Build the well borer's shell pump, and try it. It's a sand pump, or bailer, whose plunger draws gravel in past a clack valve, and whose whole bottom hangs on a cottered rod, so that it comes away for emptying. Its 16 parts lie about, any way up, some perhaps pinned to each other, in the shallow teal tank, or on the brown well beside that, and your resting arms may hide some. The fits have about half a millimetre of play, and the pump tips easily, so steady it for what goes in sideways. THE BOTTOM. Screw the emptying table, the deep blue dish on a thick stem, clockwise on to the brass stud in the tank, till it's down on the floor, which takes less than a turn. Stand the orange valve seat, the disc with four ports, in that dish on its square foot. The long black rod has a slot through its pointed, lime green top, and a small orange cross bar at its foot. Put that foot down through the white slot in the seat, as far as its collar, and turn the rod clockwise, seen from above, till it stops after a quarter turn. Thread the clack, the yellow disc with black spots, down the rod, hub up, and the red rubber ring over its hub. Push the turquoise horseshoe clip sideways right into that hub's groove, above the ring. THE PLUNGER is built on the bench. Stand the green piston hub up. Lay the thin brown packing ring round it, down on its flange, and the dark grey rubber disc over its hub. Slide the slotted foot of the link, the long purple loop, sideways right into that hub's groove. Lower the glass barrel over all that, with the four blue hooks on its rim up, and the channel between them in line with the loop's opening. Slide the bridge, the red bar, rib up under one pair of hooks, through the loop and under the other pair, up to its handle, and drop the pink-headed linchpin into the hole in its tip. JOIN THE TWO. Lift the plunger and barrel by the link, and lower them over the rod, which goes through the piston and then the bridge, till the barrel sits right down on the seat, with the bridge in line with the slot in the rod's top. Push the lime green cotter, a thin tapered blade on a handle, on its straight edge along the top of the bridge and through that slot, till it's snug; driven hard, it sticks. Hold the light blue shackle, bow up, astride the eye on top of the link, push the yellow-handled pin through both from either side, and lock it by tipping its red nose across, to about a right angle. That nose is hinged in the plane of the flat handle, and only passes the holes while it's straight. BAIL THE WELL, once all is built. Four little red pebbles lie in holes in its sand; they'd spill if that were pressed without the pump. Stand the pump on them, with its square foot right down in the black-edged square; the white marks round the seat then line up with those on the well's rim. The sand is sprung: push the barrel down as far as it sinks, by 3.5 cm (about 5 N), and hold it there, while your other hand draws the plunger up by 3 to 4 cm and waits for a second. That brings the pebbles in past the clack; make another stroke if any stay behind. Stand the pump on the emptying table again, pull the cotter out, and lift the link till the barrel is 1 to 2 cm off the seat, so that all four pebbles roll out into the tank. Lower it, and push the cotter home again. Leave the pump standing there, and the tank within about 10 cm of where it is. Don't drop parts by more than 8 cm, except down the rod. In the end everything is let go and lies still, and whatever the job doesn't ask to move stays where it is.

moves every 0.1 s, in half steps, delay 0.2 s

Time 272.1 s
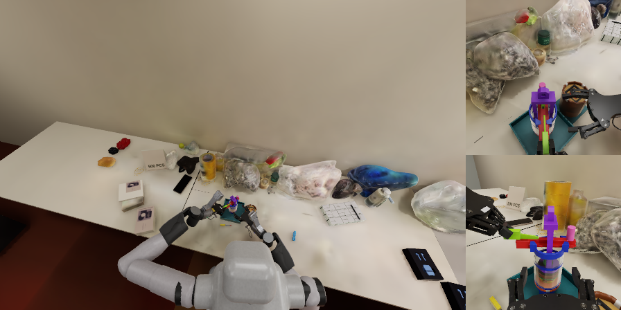C549 R514783374437517576577500564070e591773253 L492774372559565548563500423010e396722284

hold
R486504516 L500502502
R475508532 L503500504502498500491
R476504526
R479502524 L506500499
R479504524 L508500499
R479504524 L506500501
R483502519
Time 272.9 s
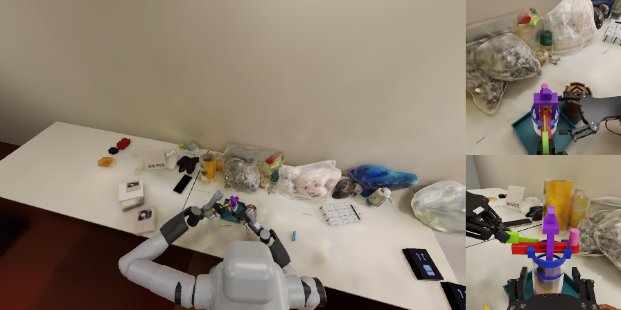C549 R509784380437517576577500564070e588774258 L492774373558565549564501423010e396722284

R484500515
R486500514
R488502512
R491502509
R489500510
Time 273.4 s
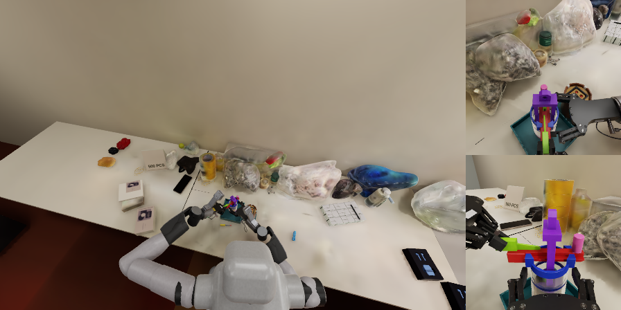C549 R506785384437517576577500564070e585775262 L492774374558565549564500423010e397722285

R488500512
R489500508
R495500505502502500483
R496500503502502500483
R496500501500500500489
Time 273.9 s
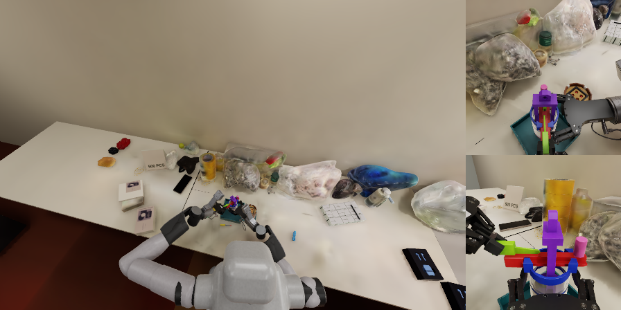C549 R505785386438517576578500563064e584775263 L493774374558565549564500423010e397722285

R498500500500500500492
R498500500500500500492
R498500500500500500492
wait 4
L505500503
L508498509500502500491
L508500511
L506500509
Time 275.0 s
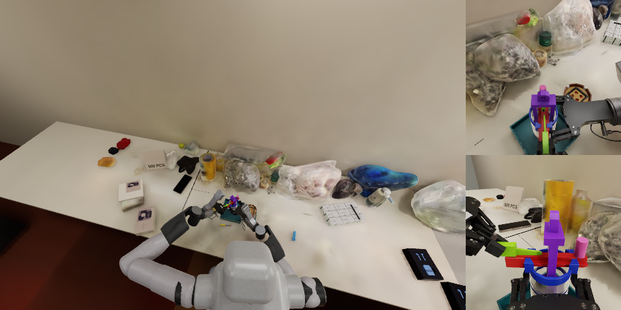C549 R504785386438517577578500563062e583775263 L493774374559565548563500423010e397723285

L505500507
L505500507
L506500509
L508500509
L505500507
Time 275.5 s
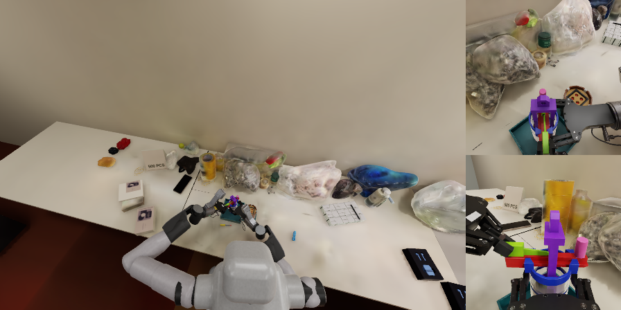C549 R504785386438517577578500563062e583775264 L495774375559565548563500422010e398724287

L503500506
L501500504
L501500504
L501500504
L501500504
L501500504
L501500504
L501500504
L501500504
L501500504
L501500504
L501500504
L498500500
L493500497
L491500493
L489500492
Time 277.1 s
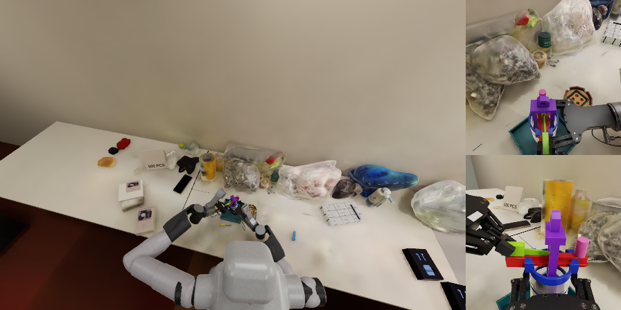C549 R504785386438517576578500563062e583775264 L495774376559565548563500422010e398724287

L491500491
L489500492
L493500493
L495500497
L500500500
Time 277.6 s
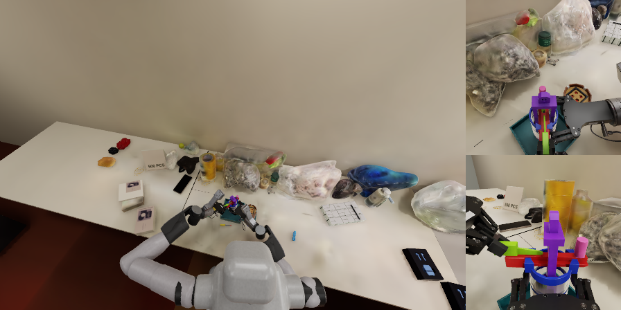C549 R504785386438517576577500563062e583775264 L493774374559565548563500423010e397723285

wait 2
L499494496500494500491
L500488490500488500491
L504490475500478500491
L507494466500468500491
L510498472500482500491
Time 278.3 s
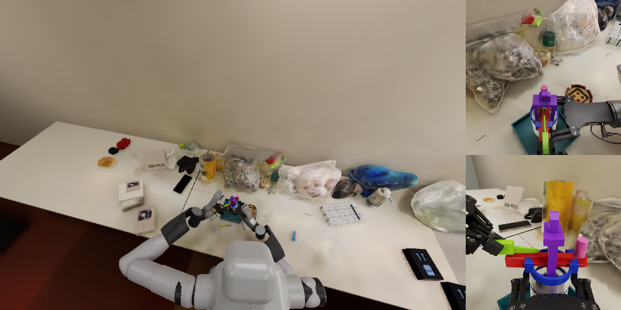C549 R504785386438517577578500563062e583775264 L492772372553565554571500430010e397723284

L512496476500486498491
L505496479502478498491
L514496471502482498491
L511498482500490498491
L510498486500492498491
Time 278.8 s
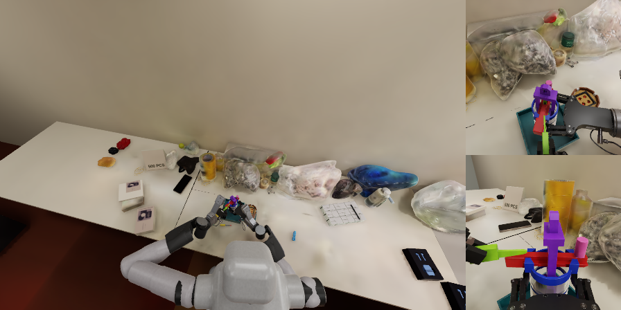C549 R504785386438517577578500563062e583775264 L493772366541565564584501446010e397726283

L504498487500488500491
L507498483500488498491
L509498482500488498491
L508500485498486498491
L509500491498494498491
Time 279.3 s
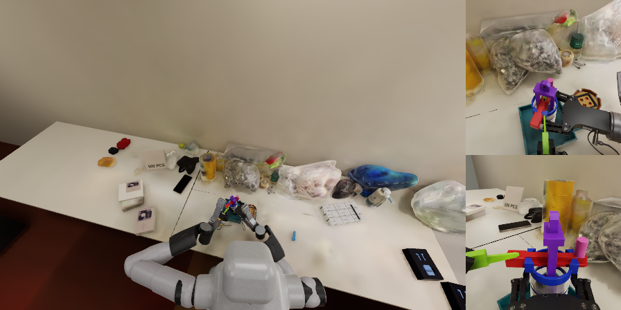C549 R504785386438517577578500563062e583775264 L493772363534565568589501455010e399729284

L508498497
hold
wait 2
L500500512500510498491
L498500523500522498491
L483500535502524500491
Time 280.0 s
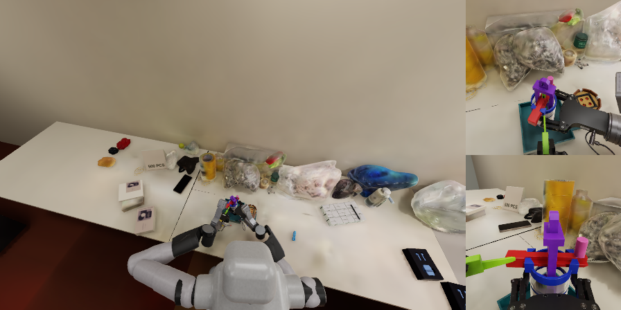C549 R504785386438517577578500563062e583775264 L496772362536565566589498454010e399730285

L482500537502524500491
L481502533500520502491
L485502531500516502491
L490500524500514500491
L490500516500506500491
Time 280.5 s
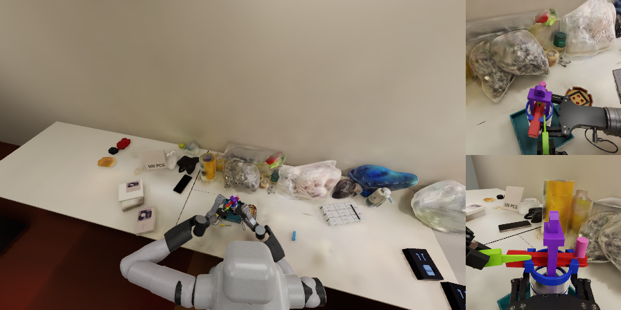C549 R504785386438517577578500563062e583775264 L494772369551565557576497435010e397724283

L494502513500502500491
L500504512500504500491
L500504512
L504504512
L508504509
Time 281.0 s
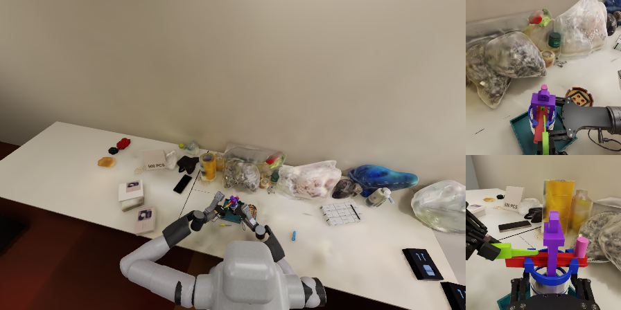C549 R504785386438517577578500563062e583775264 L494773372553565554573497432010e397724284

L505502507
L501502504
hold
hold
hold
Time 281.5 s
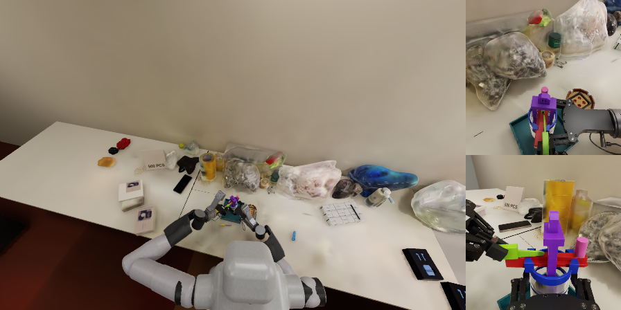C549 R504785386438517577578500563062e583775264 L495773373553565554573497432010e398725285

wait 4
L501500504
L503500506500502498491
L503500504
hold
hold
hold
L505498503
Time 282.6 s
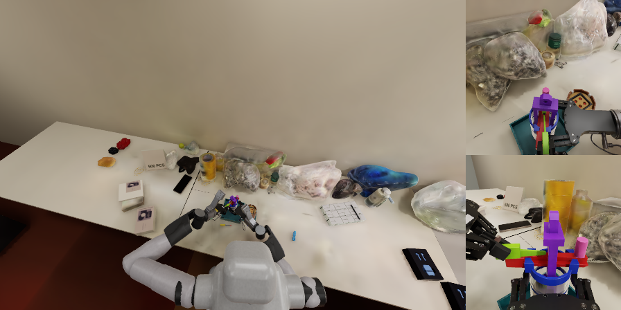C549 R504785386438517577578500563062e583775264 L495774374554565554573497431010e398725286

L507498505
L505500507
L505502507
L505502507
L507500507
L505500505
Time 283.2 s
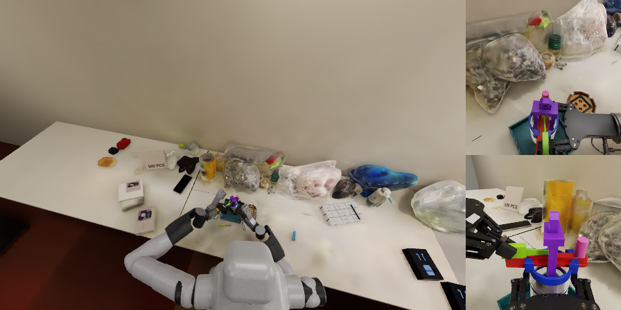C549 R504785386438517577578500563062e583775264 L497773375554564554572496431010e399726287

hold
hold
hold
L499500504498510502491
L497500507498520502491
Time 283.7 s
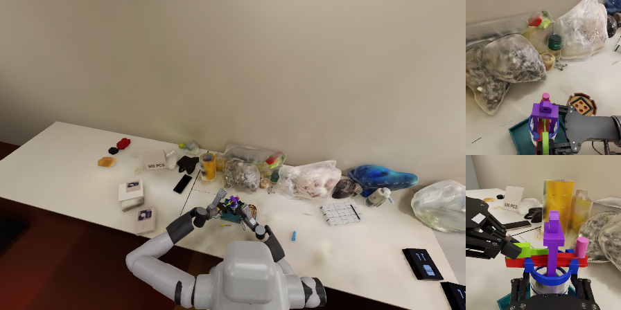C549 R504785386438517577578500563062e583775264 L497773376554564554572496431010e400727289

L500498510498516500491
L504500510500510498491
L508500511
L510502511
L511500508
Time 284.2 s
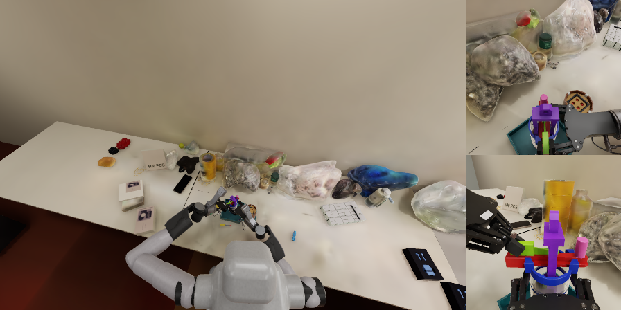C549 R504785386438517577578500563062e583775264 L498774378560565547564496423010e400726291

L509500507
L507498507
L507498507
L505498505500500500514
L502498502500500500510
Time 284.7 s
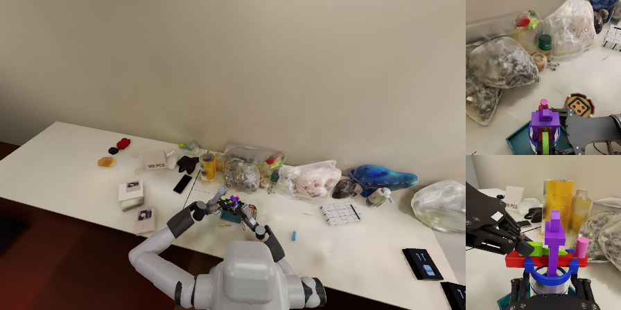C549 R504785386438517577578500563062e583775264 L500774380560565546564496423010e402727293

L502500502500500500507
hold
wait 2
L489490494
L479480485
L468462477
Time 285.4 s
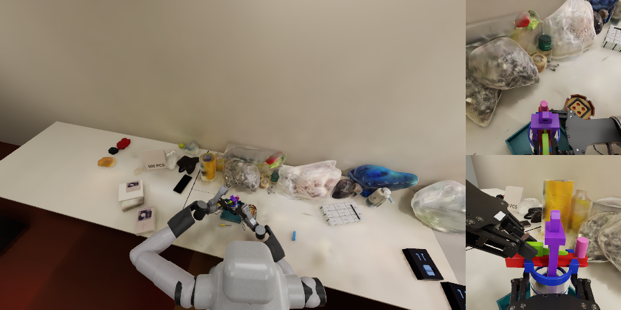C549 R504785386438517577578500563062e583775264 L500773380560565546564496423020e401726292

L461454470
L475468482
L491488493
hold
hold
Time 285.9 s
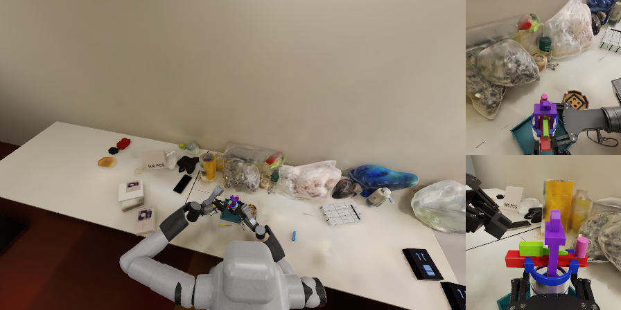C549 R504785386438517577578500563062e583775264 L493767375560565546564496423020e397721286

hold
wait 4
R500500500500500500514 L495514495502508498500
R500500500500500500509 L490528487503514495500
R511498490500500500507 L475556482501518496500
R521496480 L472568476503524493500
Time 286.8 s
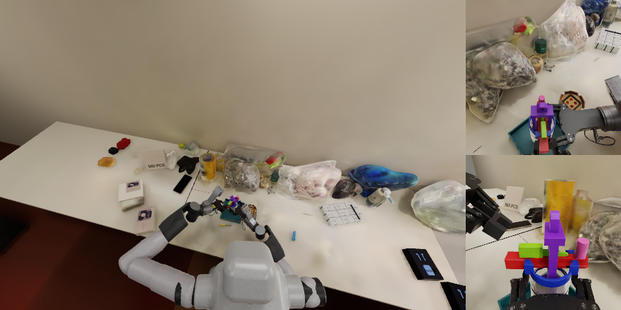C549 R504785385438517576577500563069e584775263 L493768374564563544559497419020e396721285

R521498482 L473556482499516496500
R530496471 L473556482500516498500
R542490457 L476560479505524493500
R540494461498502498500 L475558484501518496500
R549500468489508496483 L477560483499516496500
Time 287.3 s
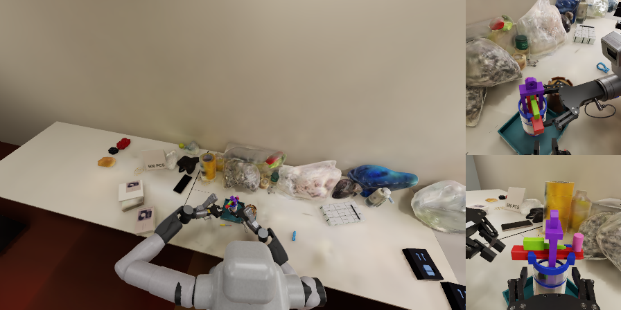C549 R509783378437516576577500564070e588774257 L488781368576557531540497408020e395721282

R562500470483514497483 L480562479503522493500
R559496474486514498489 L479564481501520496500
R557504479481514497500 L479562483501518496500
R564508480479516495500 L481564481503522493500
R558506485481514495500 L479566481501520496500
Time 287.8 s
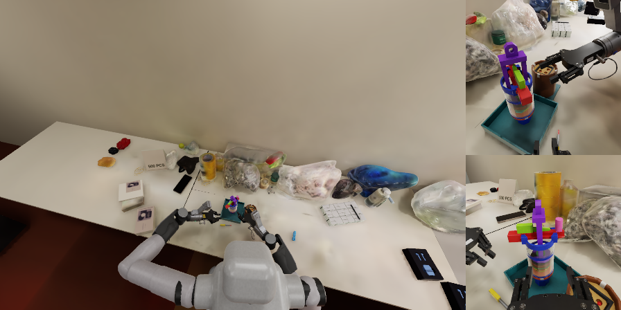C549 R522784371445529578583506556053e593772246 L484794363583552518522499403020e398726284

R558510483481514495500 L479566483501518496500
R562510484479518495500 L481568481503520493500
R558510485481516497500 L481568481501520496500e536550523
R560506482481516497500 L489542492500510498500e522532513
R569512479477518496500 L498512502
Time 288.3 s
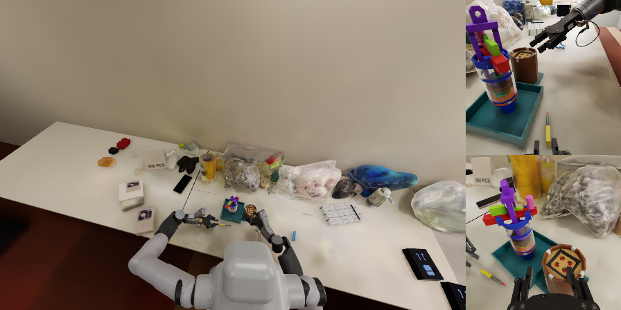C549 R536787366456545578589512543053e593770241 L478810357588548502502501400020e403734288

R556506485481516497500
R557508487481516497500
R566510481477518496500
R557506487483516495500
R555504489483516497500
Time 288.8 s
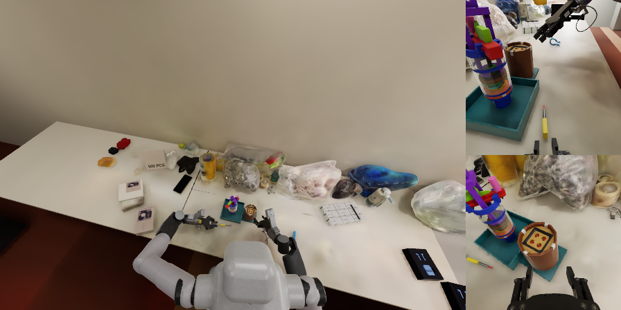C549 R552791360469563572595515527053e591770238 L478811358588547502502500400020e405737290

R564508484479518497500e500504514
R557502489485516496500e539494516
R559506487483514493500
R570512483476516492500
R567508487480514491500
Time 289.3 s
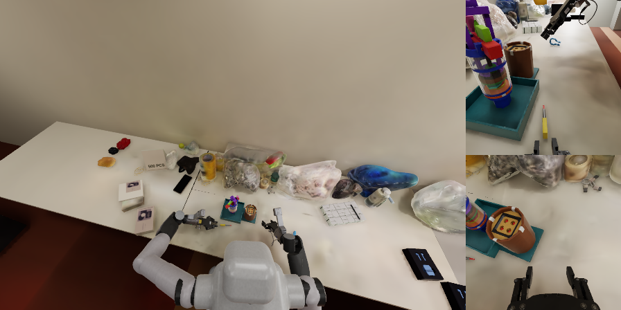C549 R564794356479575563598517512053e594770241 L478812357588547502502500400020e405737290

R571508487480514491500e567474526
R574512482478516491500e557476525 Le497490507
R565508488483514493500 Le497490509
R561506488483514493500
R568510485479518493500e563462526
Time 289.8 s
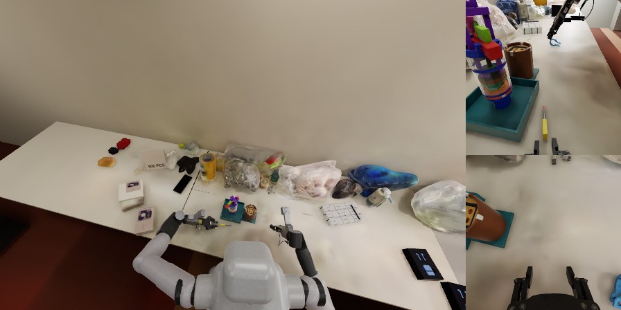C549 R579797351490587549599513496053e611763247 L478812357588547501501500400020e405736290

R561506490483516495500e579446524
R567510485480512491500
R562512482479512493500
R565510486482514491500e575414528
R539504494491508493500e552436520
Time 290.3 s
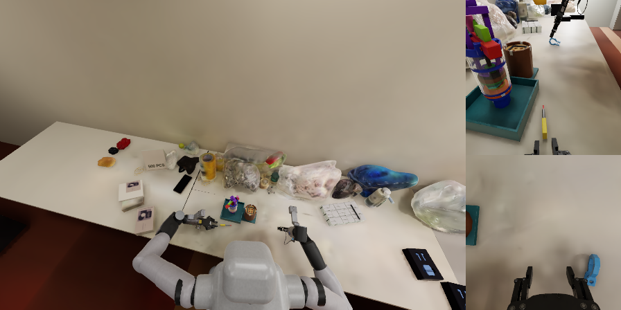C549 R593800346498595532598509480053e624753252 L478812357588547502502500400020e405736291

R532506495491504493500
R529508491489506496500
R530508495491506497500e529454516
R524506496493506497500e531444517
R528504496493504495500
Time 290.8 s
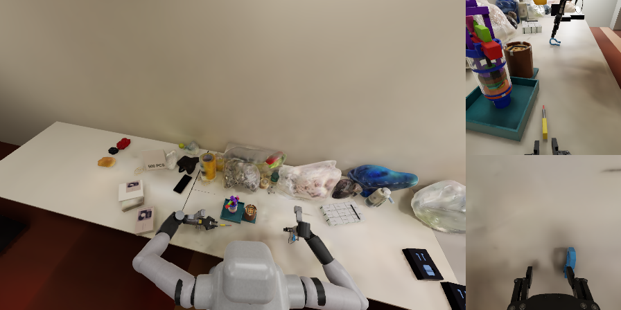C549 R600803344502597524596504473053e634741256 L478812357588547502502500400020e405736291

R518504497
R516504497496504499500e518460513
R517504495495504497500e521452519
R524500498495502495500
R512500500 Le499490506
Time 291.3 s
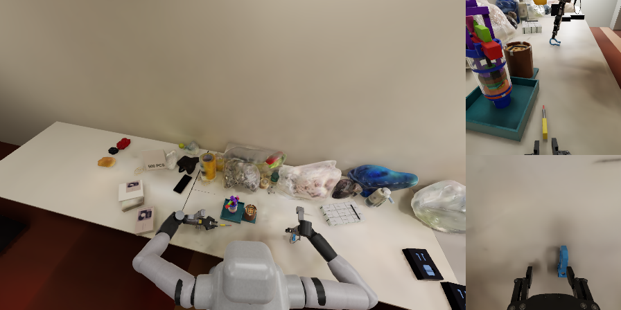C549 R604804342505598519595501470053e638732259 L478812357588547502502500400020e405735291

R506498501e508476509 Le499490506
Re508478509
R504496501
hold
hold
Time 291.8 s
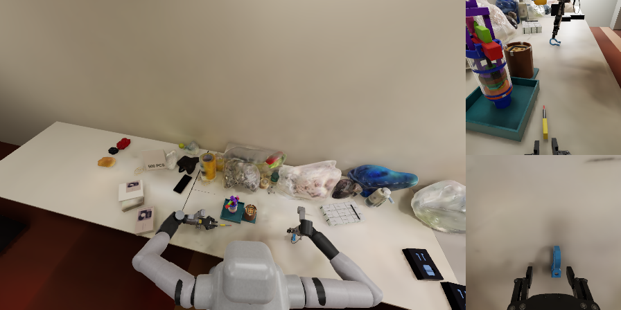C549 R606804342506598517595500469053e640727261 L478811358588547502502501400020e405735291

hold
hold
hold
hold
hold
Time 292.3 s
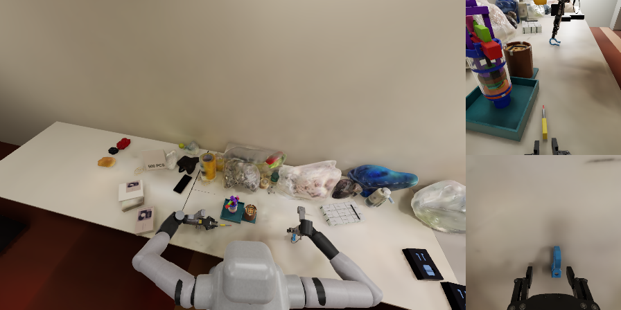C549 R606804342506598517595500469053e640728261 L478812357588547502502500400020e405734292

R502516502
R503532504500498500500
R498538502498496500500
R494532503e498504512
R489518506e503494516
R493506507
R489502508
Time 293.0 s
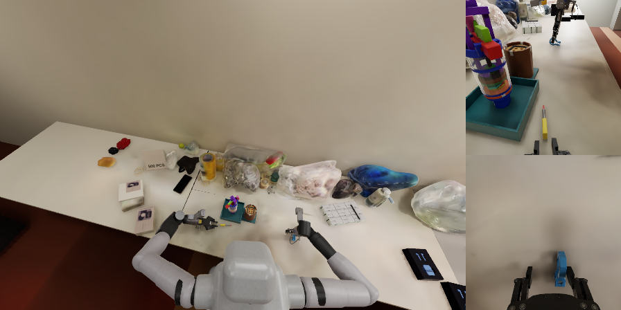C549 R605811343505598517596500471053e639730263 L478812357588547502502500400020e405734292

R483502505
R483502505e500500514
R481500505e501494516
R497490507498498500500
R509484505496498503500
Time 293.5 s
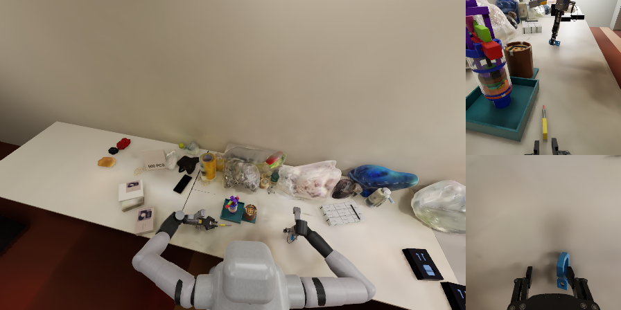C549 R601811344506598517596499471053e639731266 L478812357588547502502500400020e405734292

R521478507494500501500
R526474508492502501500
R518482509e508476511
R511492508e507480507
R506500501
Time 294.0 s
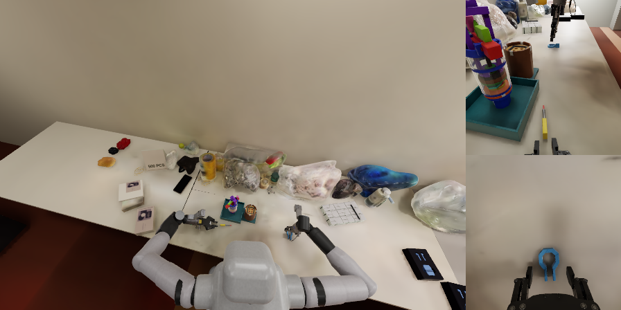C549 R604806345503599512596500471053e639729268 L478812357588547502502500400020e405734292

hold
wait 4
R498514500500494500500 L510506500
R496528501500488500500 L520512501
R492546499496486501500 L538522498
R492556499496486501500 L546528497498500498500
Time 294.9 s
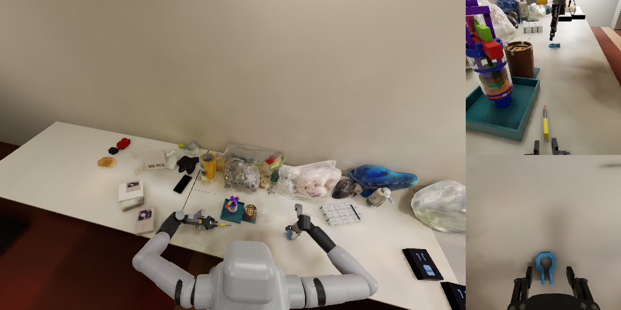C549 R605809346504599513597500476053e639728269 L480812358588547502502501400020e405735292

R492544501498492502500e494514511 L540522496
R496530499e498502511 L530516495
R503512504500500498475 L518512497500502500492
R501502504500502500475 L512508496500502500492
R498486500500500500485 L506504497500500500484
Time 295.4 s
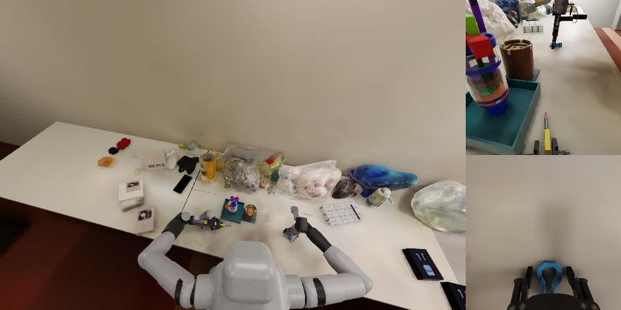C549 R604818346503599511598499482044e638731270 L488817358589546502502501400017e408738294

R498470500500500500491 L503502495500500500488
R499444504500500500491 L503488493498502498492
R501428506502500500491e515454504 L499472496498502500492
R501452508e513462504 L500464500500500500492
R505482505 L502466502
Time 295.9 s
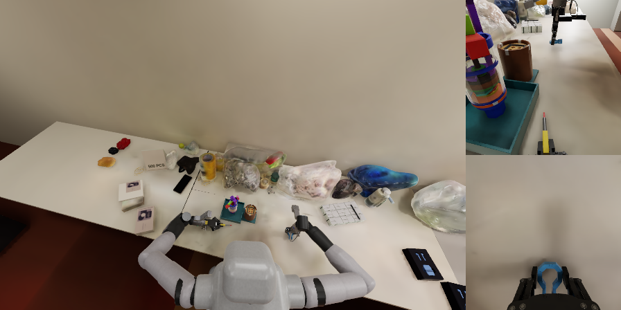C549 R603809345502599510598500481038e639728270 L488815357588547501502500400009e408738294

L504474499
L502478500
L502480502
L502482500
L504482499
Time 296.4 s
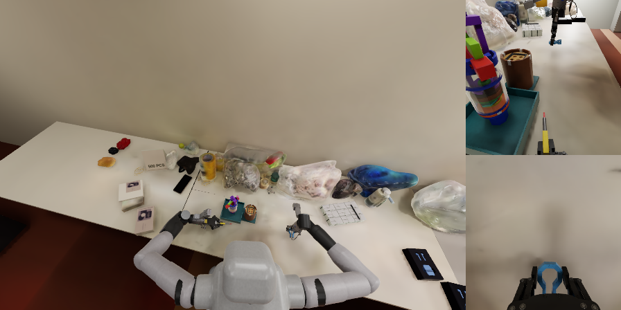C549 R604807346503599511598499481038e640724271 L488809358589546502502500400009e405735293

Re503486506 L502484500
Re503484508 L502488502
R502496502 L502494500
L504496499
L502498500
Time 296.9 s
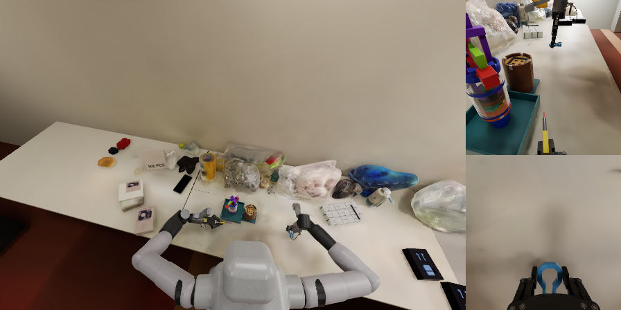C549 R604806346503599511598499482038e641722271 L488806358589546502502500400009e404733292

L502498500
hold
hold
hold
hold
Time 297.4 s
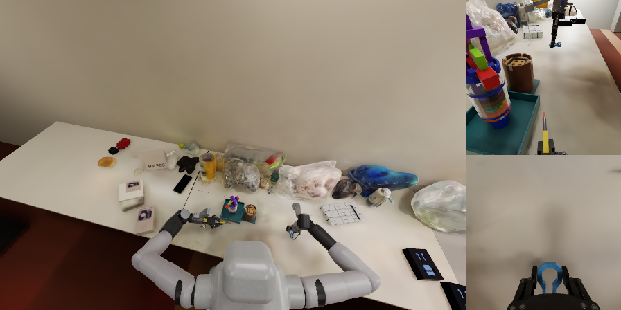C549 R604807346503599511598499481038e641722271 L488806358589546502502500400009e404733291

R490490512507498503490 L495482497502494500492
R481480523513496504490 L489466498504486499492
R469464535525492506490 L477446494506476497492
R456454543534488507490 L472430490508468497492
R449452539534486507490 L469422485508466497492
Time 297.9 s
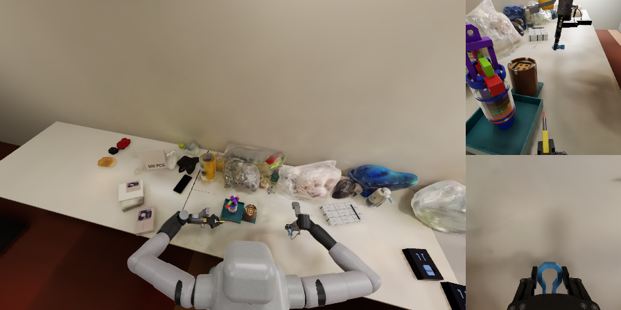C549 R599803351499598521599505484038e641720271 L486799358589545512512503401009e400728286

R445454535532488509490 L471418482506468497492
R448460527530488507490 L475426486503470495492
R449464522529488505490 L480428491503472495492
R460476515521492505490 L487450492500480498492
R458476513521492505490 L500452510497482496492
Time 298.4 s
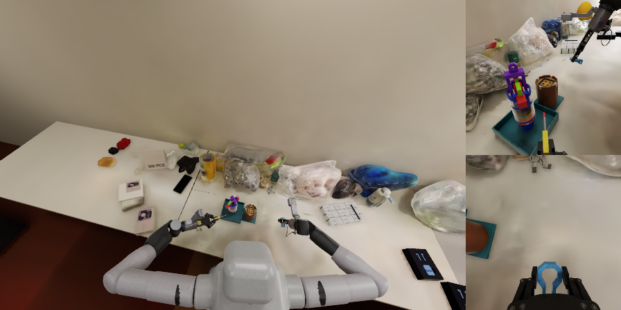C549 R586791361488586549599514498038e643716268 L479779357582540541542507409009e391714270

R448470518527490506490 L511446529497476494492
R457480509519490505490 L514454526499482496492
R461484506515492504490 L523464529499488496492
R458476515521492505490 L530464546497486494492
R451476512521490507490 L536462545497486494492
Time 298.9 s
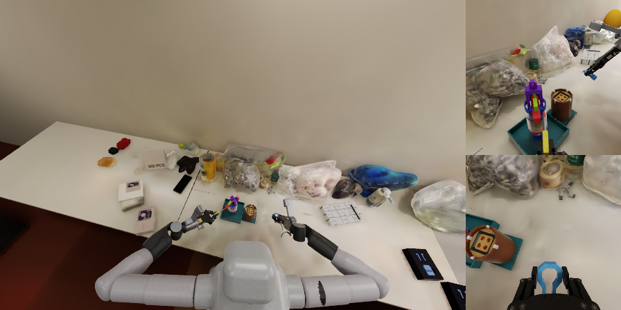C549 R576784365482575564598517508038e643716267 L481769362575539553557502418009e390709267

R449476512523490506490 L532476533499494496492
R442470517527490506490 L530490524
R453480510517492505490 L517498518
R453478512517492507490 L506498509
R447468521528490508490 L499500504
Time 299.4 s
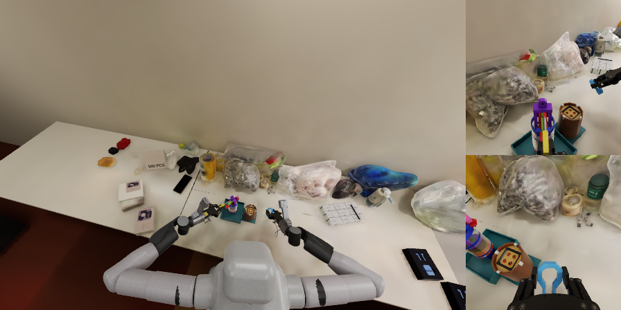C549 R563776369472559576596519520038e642721268 L489764370574538556561499421009e391713272

R455480511519492507490 L499500504
R455484511517492505490
R447470521527490506490
R456478513519492507490
R458480513519492507490
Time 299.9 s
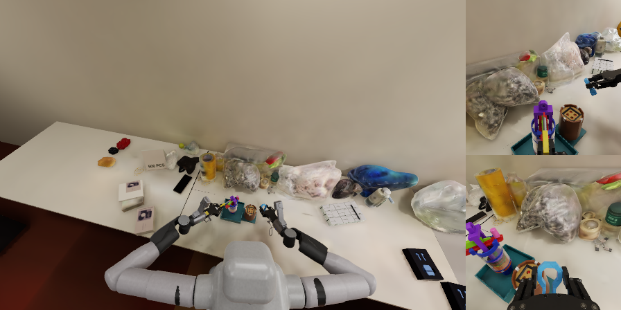C549 R551768374463538585593517533038e639729270 L489764371573538557561500421009e392714273

R449468522527490506490
R458478515519492505490
R458476517519492507490e475546506
R449468520528490508490e465554512
R460478517519494507490
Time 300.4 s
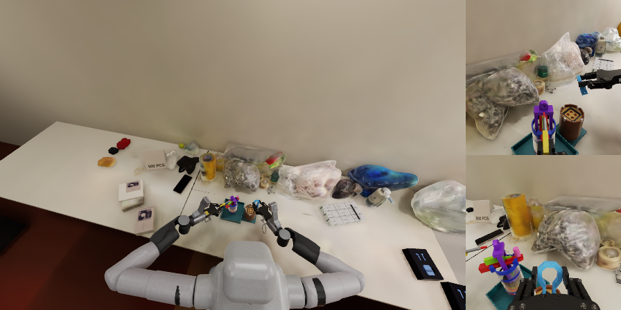C549 R540761378454520587589514544038e634738273 L489764371573538557561500421009e392714273

R458480517519494505490
R447466521527490506490
R456476515519492507490
R457476511519492507490
R448470506525492506490
